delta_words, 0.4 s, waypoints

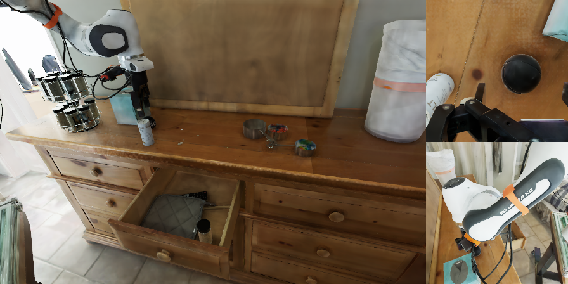R -296 325 773, 0 100 0, -4 0 100, 87. Camera 402, -4 53 85, 100 7 0

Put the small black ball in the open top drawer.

R right 2 down 20 away 5 tipaway 0 open 1
